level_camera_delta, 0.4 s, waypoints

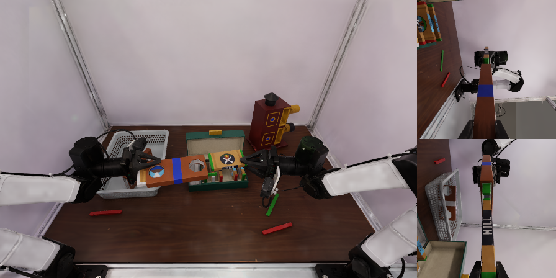R 109 439 422, -100 -2 9, 1 -100 -8, 12. L -155 436 415, 99 0 13, 1 -100 -9, 21. Camera 659, 0 63 77, 100 0 0

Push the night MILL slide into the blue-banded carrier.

R490500497500500500488 L499499505501500500479
